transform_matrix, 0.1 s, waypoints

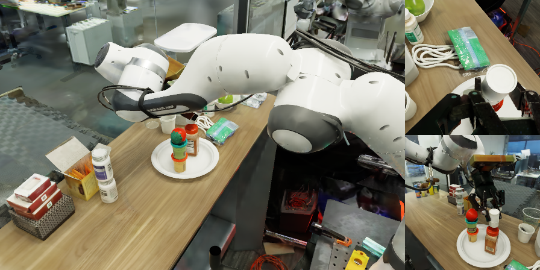R 660 -145 159, -35 -62 -70, -88 48 1, 33. Camera 201 630 702, 39 -72 -57, -88 -47 0
matrix: -0.332 -0.876 -0.349 0.660 -0.620 0.482 -0.619 -0.145 0.711 0.011 -0.703 0.159; gripper: 0.033

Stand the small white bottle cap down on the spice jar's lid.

matrix: -0.339 -0.875 -0.347 0.659 -0.617 0.485 -0.620 -0.142 0.710 0.004 -0.704 0.156; gripper: 0.000
